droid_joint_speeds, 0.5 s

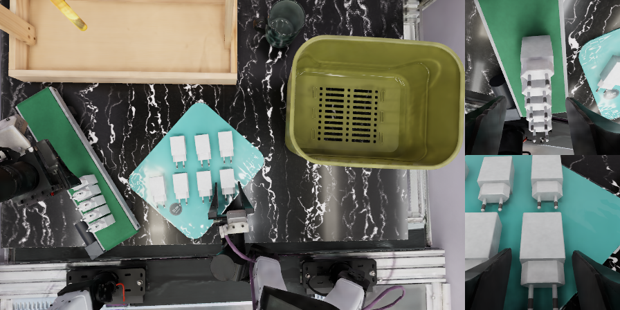R joints 75 127 33 74 70 18, 239 -13 20, 99 7 -11, 7 -100 0, 57. L joints 9 91 78 -71 1 -13, 267 341 156, 12 1 -99, 38 -93 4, 56. Camera 313 0 741, 1 -4 -100, -2 -100 4

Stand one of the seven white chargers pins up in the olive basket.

[0.00, -0.04, 0.00, -0.06, 0.00, 0.00, 0.69, 0.00, 0.00, 0.00, 0.00, 0.00, 0.00, 0.35]
